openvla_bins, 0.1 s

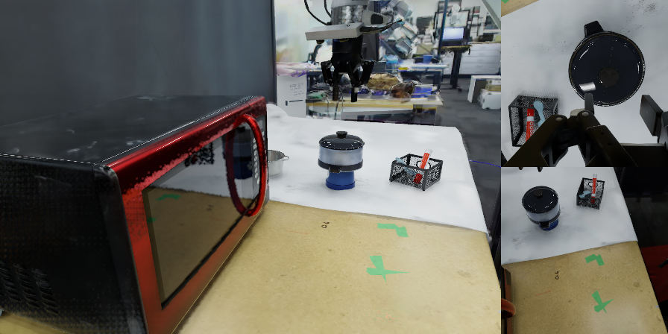R 250 -184 876, 4 94 34, -71 -21 67, 50. Camera 394, -4 -94 -35

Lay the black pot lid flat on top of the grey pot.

128 128 128 128 128 128 145
